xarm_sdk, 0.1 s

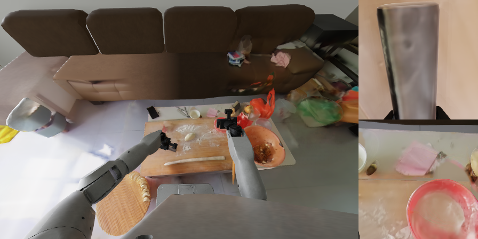R 592 -282 709, 78 -6 -62, 2 -99 12, 89. L 456 155 474, -10 -17 -98, -94 35 3, 29. Base. Camera 158 59 1437, 52 -1 -86, -1 -100 0
right.set_servo_cartesian([592.0, -282.3, 708.5, 169.5, -50.6, 9.1])
right.set_gripper_position(844)
left.set_servo_cartesian([456.0, 154.8, 473.7, 178.0, -11.0, -110.2])
left.set_gripper_position(271)
base.move(0.0, 0.0, 0.0)

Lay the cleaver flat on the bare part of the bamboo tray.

left.set_servo_cartesian([462.9, 152.4, 501.9, 179.2, -11.3, -110.3])
left.set_gripper_position(0)
base.move(-0.1, 0.0, 0.0)
